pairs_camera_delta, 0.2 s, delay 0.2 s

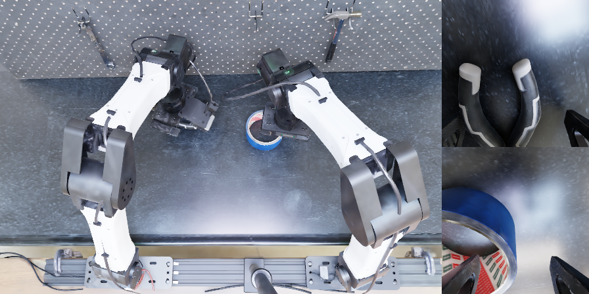R 147 -34 856, 8 31 95, 98 16 -14, 59. L -105 -73 915, 4 32 95, -37 88 -28, 84. Camera 872, -6 -26 -96

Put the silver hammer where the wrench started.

R: position x=+6 y=-35 z=-47 rotation rx=+11.5 ry=-3.4 rz=-1.6 grip=+2 | L: position x=-20 y=-25 z=-45 rotation rx=+10.3 ry=+1.5 rz=-15.1 grip=+1
